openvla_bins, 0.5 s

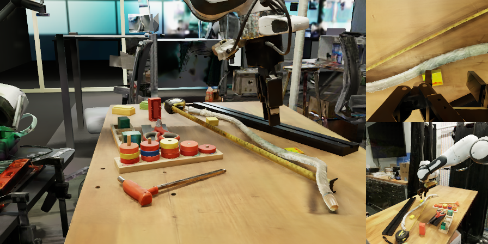R 187 -8 734, 15 97 21, 2 -22 98, 44. Camera 265, 0 -96 -27

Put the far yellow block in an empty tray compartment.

146 130 121 129 102 123 139
